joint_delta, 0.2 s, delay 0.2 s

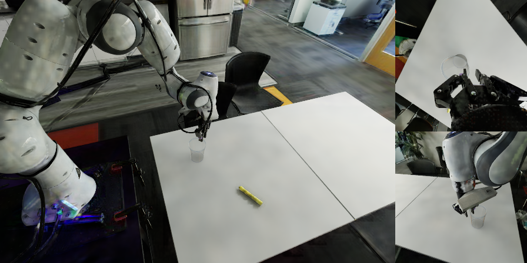R joints 22 44 -5 -110 -1 149 68, 556 164 116, -9 -9 -99, 76 63 -12, 33. Camera 295 -441 849, 25 64 -72, 94 -35 1

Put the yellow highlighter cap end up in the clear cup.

R501443463464473491508517
